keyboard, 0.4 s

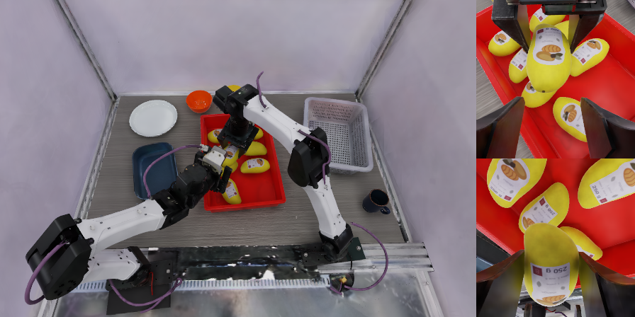R -16 781 517, -4 99 12, 88 9 -46, 54. L -59 754 428, 45 32 83, 86 9 -50, 62. Camera 923, 0 85 52, 100 0 0

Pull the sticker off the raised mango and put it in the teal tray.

R> a1 w1 x40 L> d2 f1 w4 x1
